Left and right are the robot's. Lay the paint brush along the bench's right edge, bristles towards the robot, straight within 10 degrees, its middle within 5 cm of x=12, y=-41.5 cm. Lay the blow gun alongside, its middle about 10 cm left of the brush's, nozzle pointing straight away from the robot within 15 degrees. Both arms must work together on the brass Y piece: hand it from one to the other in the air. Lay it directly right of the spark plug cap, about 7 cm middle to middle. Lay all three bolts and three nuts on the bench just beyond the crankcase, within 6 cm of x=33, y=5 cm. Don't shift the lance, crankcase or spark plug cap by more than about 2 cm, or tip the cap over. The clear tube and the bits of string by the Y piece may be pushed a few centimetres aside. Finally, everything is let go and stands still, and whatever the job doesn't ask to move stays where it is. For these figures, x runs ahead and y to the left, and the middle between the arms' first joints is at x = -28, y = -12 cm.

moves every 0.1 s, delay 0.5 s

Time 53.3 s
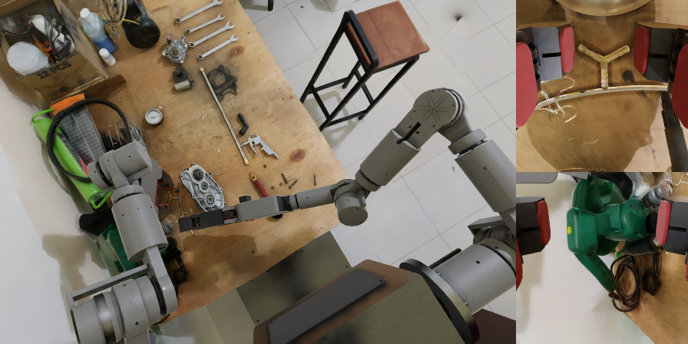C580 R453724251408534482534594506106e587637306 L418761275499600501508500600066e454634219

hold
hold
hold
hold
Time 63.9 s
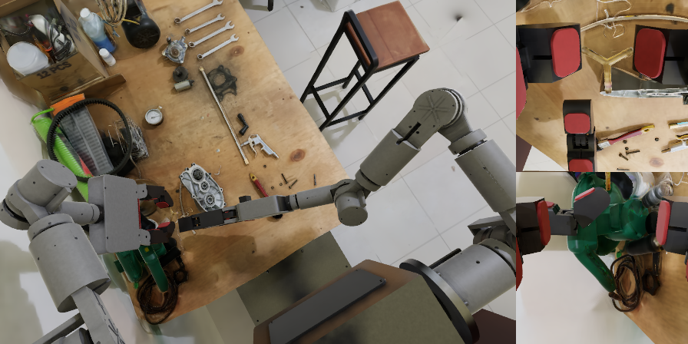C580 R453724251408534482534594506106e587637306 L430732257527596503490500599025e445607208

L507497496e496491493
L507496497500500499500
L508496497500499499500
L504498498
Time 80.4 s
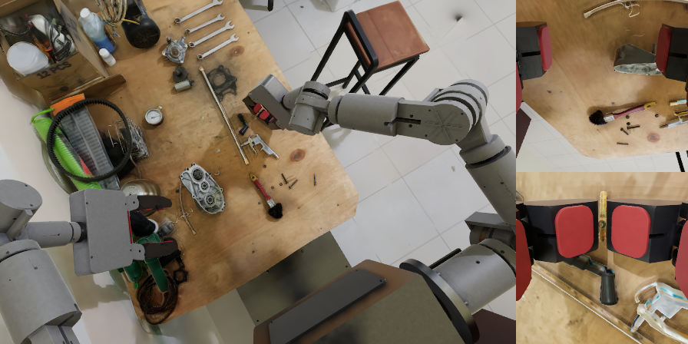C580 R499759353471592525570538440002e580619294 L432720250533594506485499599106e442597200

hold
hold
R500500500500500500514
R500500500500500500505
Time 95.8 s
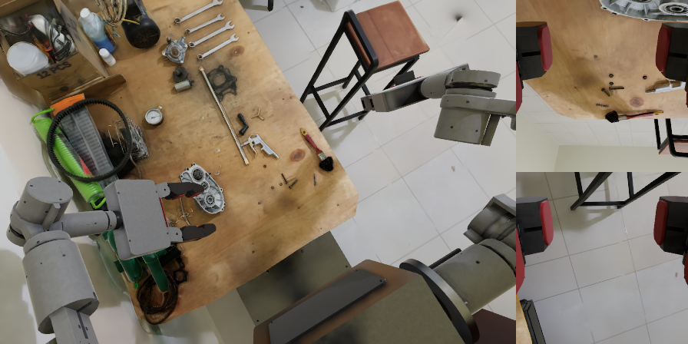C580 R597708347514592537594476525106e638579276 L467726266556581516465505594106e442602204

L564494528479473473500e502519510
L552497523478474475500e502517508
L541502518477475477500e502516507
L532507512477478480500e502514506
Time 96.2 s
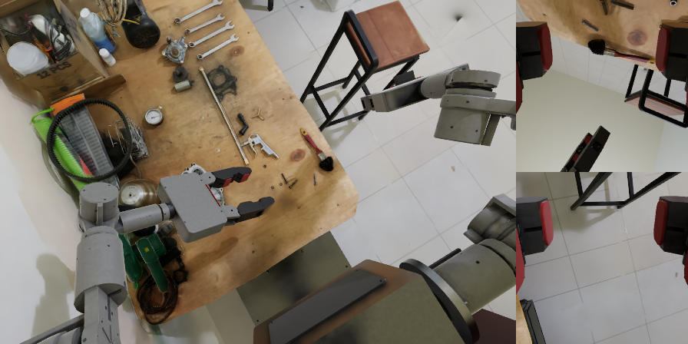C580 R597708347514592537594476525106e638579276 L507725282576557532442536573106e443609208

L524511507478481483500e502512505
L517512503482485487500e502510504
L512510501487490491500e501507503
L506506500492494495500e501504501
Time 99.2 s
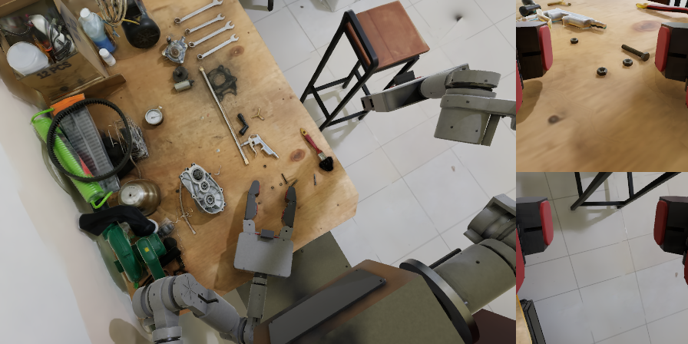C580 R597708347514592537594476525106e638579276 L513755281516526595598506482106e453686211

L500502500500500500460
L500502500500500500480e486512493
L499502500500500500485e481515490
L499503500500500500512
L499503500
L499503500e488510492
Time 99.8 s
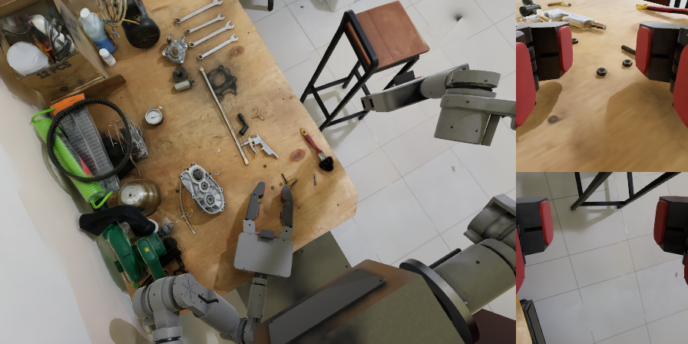C580 R597708347514592537594476525106e638579276 L513755281517526595598505482058e451687210

L499503500e486512490
L499503500500500499506
L500502500500500500505
L501502500
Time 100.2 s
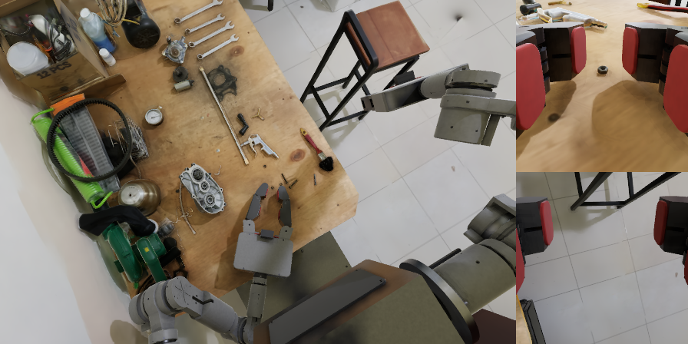C580 R597708347514592537594476525106e638579276 L513756281517526595598505481039e447690208

L500503500e491509492
L500503499e489511490
L499503499500500499506
L500503500
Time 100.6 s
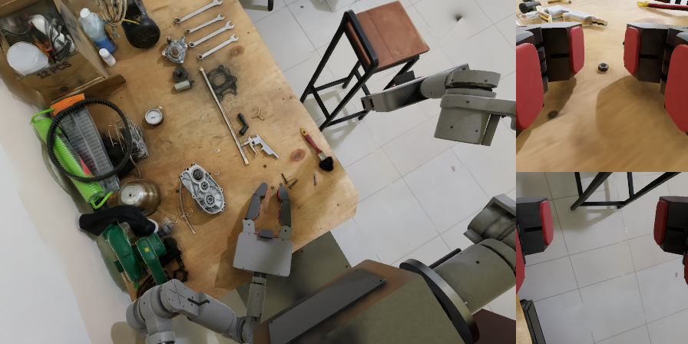C580 R597708347514592537594476525106e638579276 L513757281517525595598505481046e444693205

L500503500
hold
L500502499e494506494
L500502500500500500506e493507492
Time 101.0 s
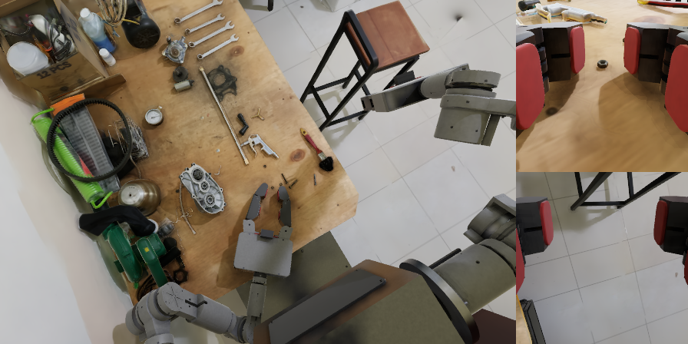C580 R597708347514592537594476525106e638579276 L513757281517525595598505481048e442696203

L500503499
L500503499
L500503500
L500503500500500500505
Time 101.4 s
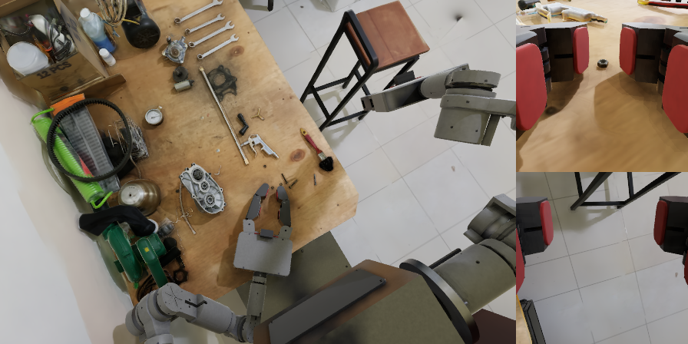C580 R597708347514592537594476525106e638579276 L513758281517525595598505481048e442697202

L500503500500500500506
L500503500e496505495
L501503499e495505494
L500504499
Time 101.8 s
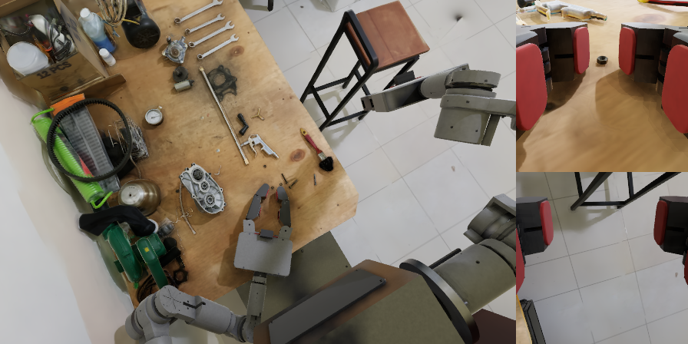C580 R597708347514592537594476525106e638579276 L513759281517525595598505482040e440698201

L500500500
L500500500
L500501500
L500500499
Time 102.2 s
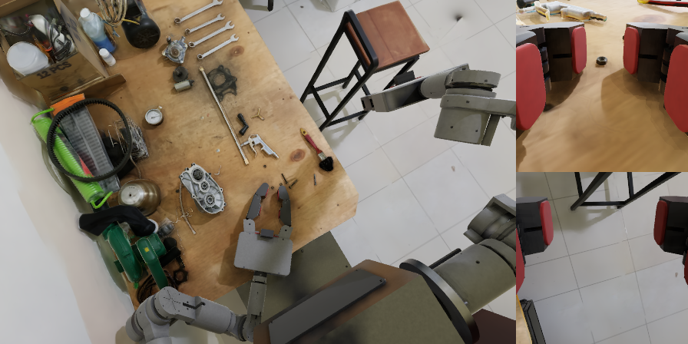C580 R597708347514592537594476525106e638579276 L513759282517524596598505482044e440699200

L500500498
L500500499
hold
hold
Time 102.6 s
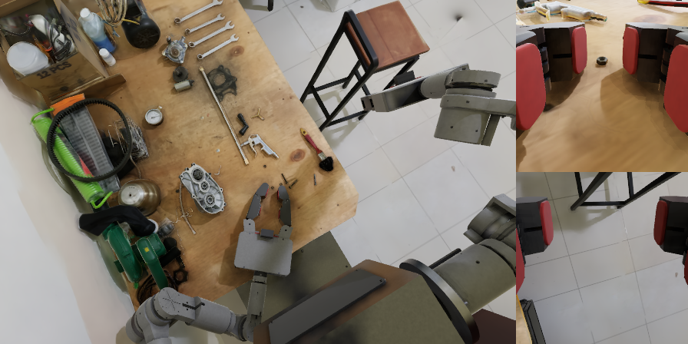C580 R597708347514592537594476525106e638579276 L513759282517524596598505482044e440700199

L499500502
L499499505
L499500506
L499501507
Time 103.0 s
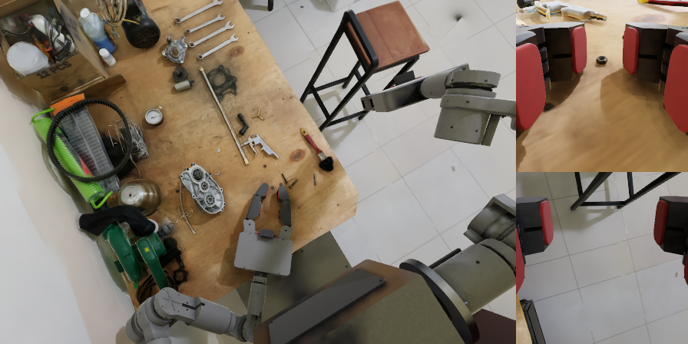C580 R597708347514592537594476525106e638579276 L513759282517525595598505482044e439699199

L500502504
L500502501
L500502500
hold
L501502499500500500493
L500502499500500500493e496504496
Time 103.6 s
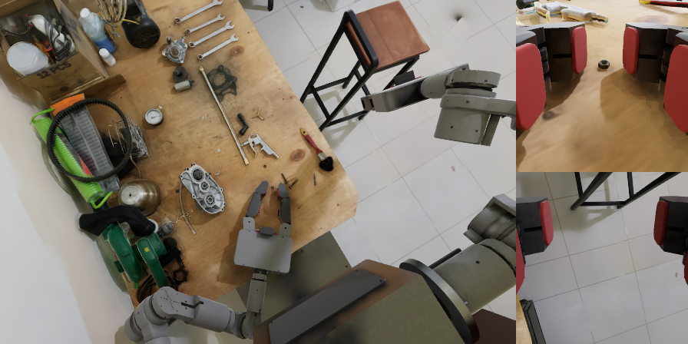C580 R597708347514592537594476525106e638579276 L513759284517525595598505482044e439699200

L500501500499500500487e496503496
L500501500499500500493
L500501500500500500487
L500501499500500500487
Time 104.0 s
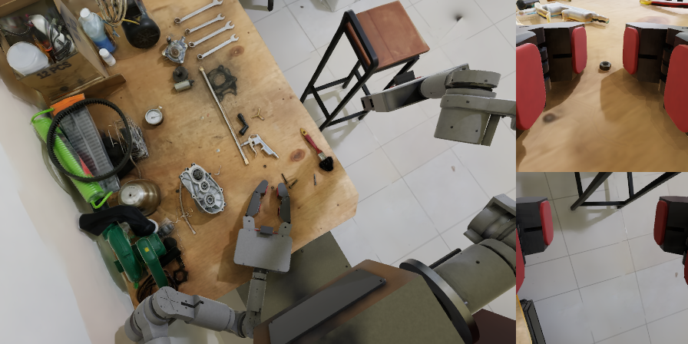C580 R597708347514592537594476525106e638579276 L512759284516524596598505482033e439699200

L500501499500500500496
L501501500500500500493
hold
hold
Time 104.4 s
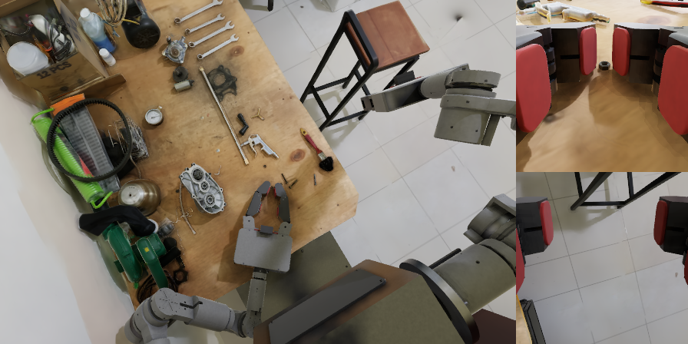C580 R597708347514592537594476525106e638579276 L513759284516525596598505482014e438700199

hold
hold
hold
hold
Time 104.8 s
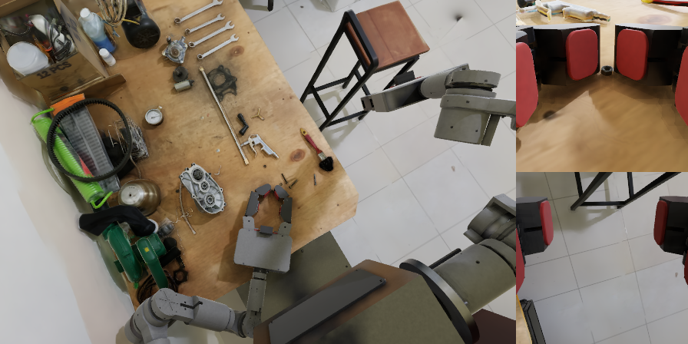C580 R597708347514592537594476525106e638579276 L513760284516525595598505482002e438700199

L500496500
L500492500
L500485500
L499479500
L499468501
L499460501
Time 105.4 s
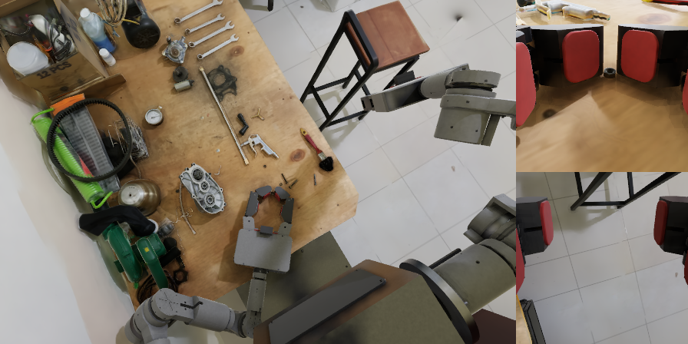C580 R597708347514592537594476525106e638579276 L513760284516525595598505482002e438699199

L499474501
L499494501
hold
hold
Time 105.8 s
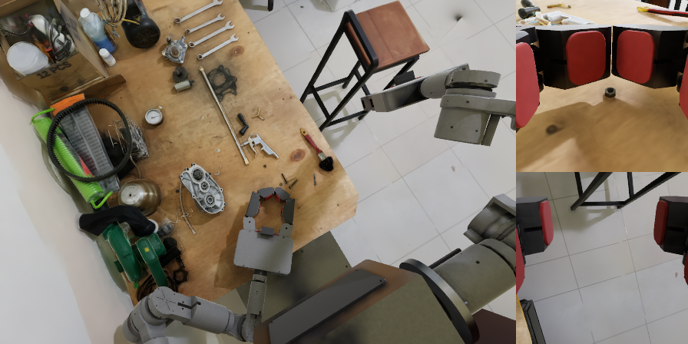C580 R597708347514592537594476525106e638579276 L513751283517526595598505481001e437697201

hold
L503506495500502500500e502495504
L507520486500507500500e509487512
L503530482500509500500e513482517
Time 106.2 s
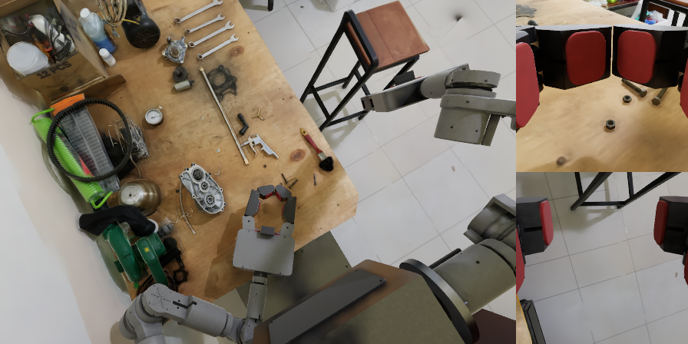C580 R597708347514592537594476525106e638579276 L513744284517525595598505482001e436693203

L498523487500507500500e512486513
L498509495500503501500e505494506
hold
hold
hold
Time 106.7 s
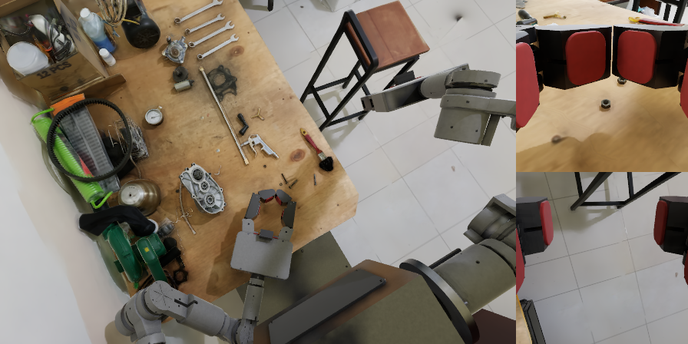C580 R597708347514592537594476525106e638579276 L514753278524526594596504474001e437690206

hold
L500501500500500500540
L500502500500500500540
L500502500500500500520
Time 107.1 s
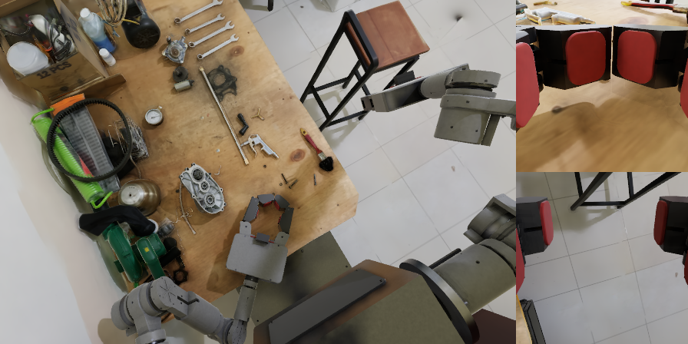C580 R597708347514592537594476525106e638579276 L513755277526526593596505471001e439688208

Le491508493
L500502500e489509491
L501503499500500500506
L500503500500500500506
L500503500
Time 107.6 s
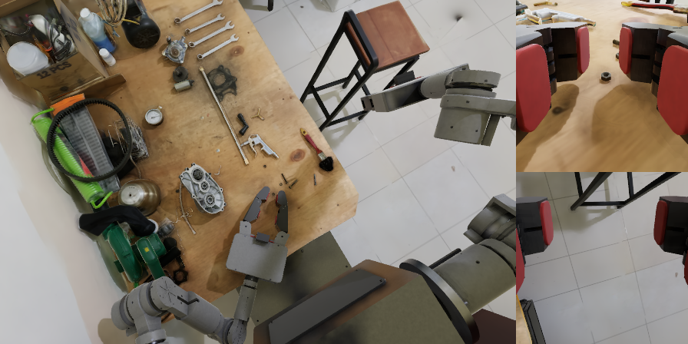C580 R597708347514592537594476525106e638579276 L513755277526526593596505472044e439688208

L500502500
L500502500e494506494
L500503500e493507493
L500503499500500500505
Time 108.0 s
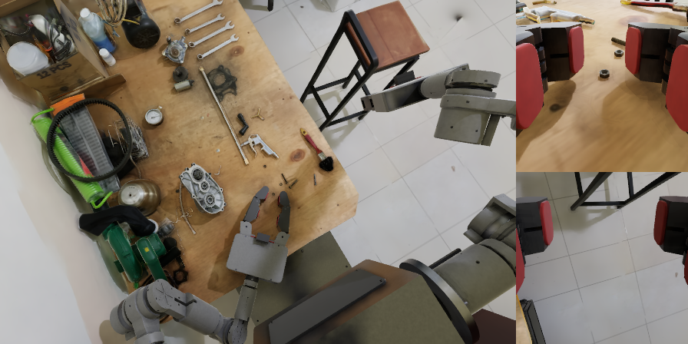C580 R597708347514592537594476525106e638579276 L514756277526526593596505471047e437690206

L500503499
L500503500
L500503500
L500503500
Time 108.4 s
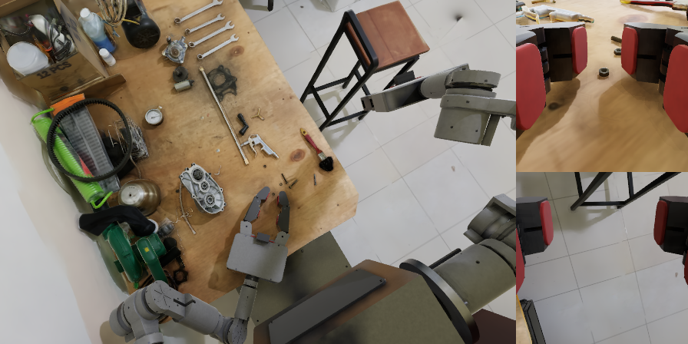C580 R597708347514592537594476525106e638579276 L514757277526526593596505471048e436691205

L500502500500500500506
L501502500e496504495
L500502500e495504495
L500503499
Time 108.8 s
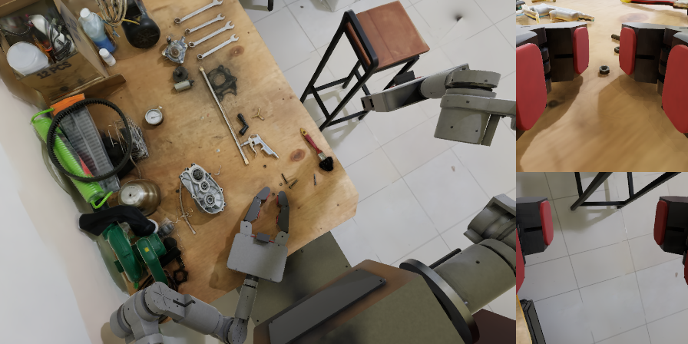C580 R597708347514592537594476525106e638579276 L514757278526525593596505471038e435693204

L500502500
L500503500500500500507
L500503499
L500503499
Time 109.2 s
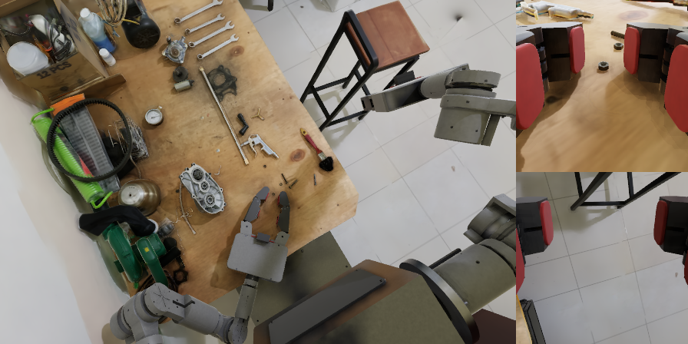C580 R597708347514592537594476525106e638579276 L514759277527526593596505471042e435694203

L500503500
L501503500500500500505
L500503500
L500504500e495503496
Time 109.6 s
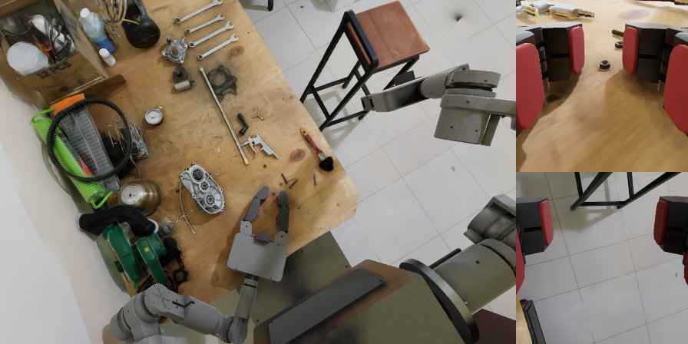C580 R597708347514592537594476525106e638579276 L514759278526525593596505472041e435694202

L500504499e495504495
L500504499
L500505499
L500505499
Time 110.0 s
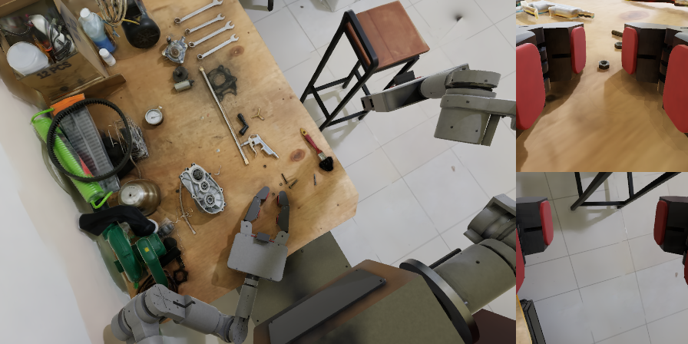C580 R597708347514592537594476525106e638579276 L514759278526524593596505472044e435695202

L500500500
hold
L499501499
L499500499
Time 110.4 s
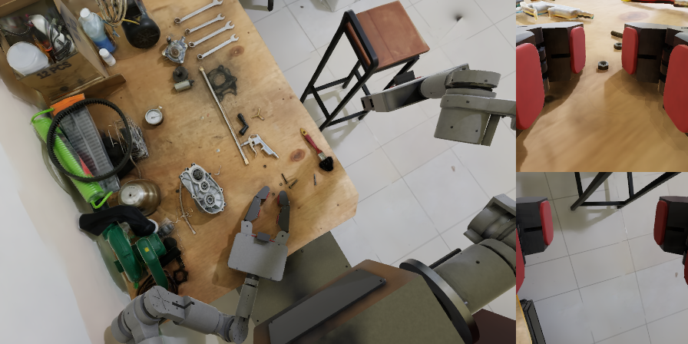C580 R597708347514592537594476525106e638579276 L514759278526524594596505472044e434696201

L500500500
L500500501
hold
hold
